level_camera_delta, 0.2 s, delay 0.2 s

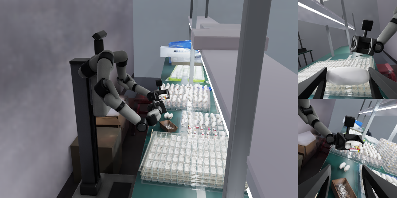R 50 604 1579, 5 -8 100, 94 -34 -7, 44. L 92 613 1750, 4 -30 -95, -98 18 -10, 58. Camera 859, 0 34 94, 100 0 0

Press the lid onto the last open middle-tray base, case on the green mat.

R496496481499503500501 L499534541514482513495
